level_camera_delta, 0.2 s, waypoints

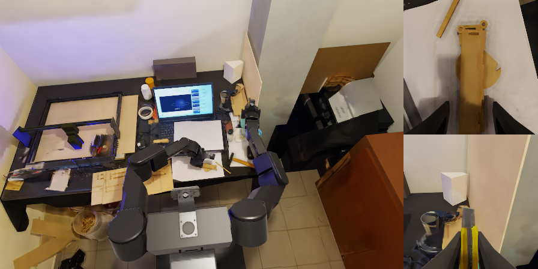R 245 1103 882, 6 16 99, 100 -4 -5, 17. L -36 1299 604, 26 96 -6, -21 0 -98, 45. Camera 1335, -2 85 52, 100 3 0

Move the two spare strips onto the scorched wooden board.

R505500511502502503483 L500500500500500500501
